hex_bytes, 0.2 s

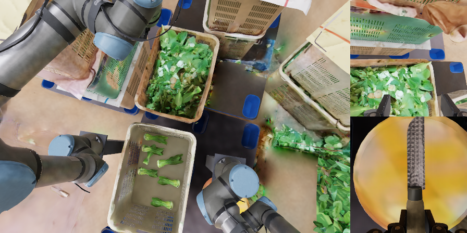R 297 1060 -450, -3 100 1, 98 3 -17, 25. L -132 508 451, -22 84 49, 34 -41 85, 65. Camera 1533, -6 98 18, 100 6 0

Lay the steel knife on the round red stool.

7F7805893800800800FFF800800800800800800407
